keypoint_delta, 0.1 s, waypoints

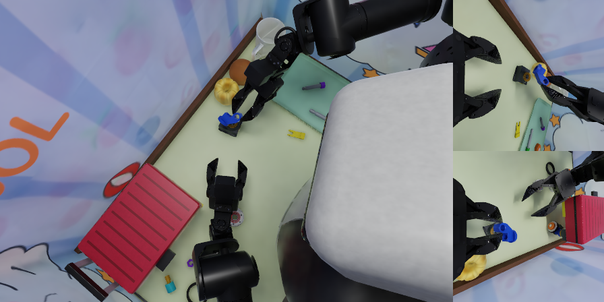R 37 739 264, -47 79 -40, -69 -4 72, 25. L 5 792 134, 8 57 81, 100 0 -10, 60. Camera 871, 0 98 21, 100 0 0

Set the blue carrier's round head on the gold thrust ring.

R495489510512512515524510488 L500500500506500500497501501
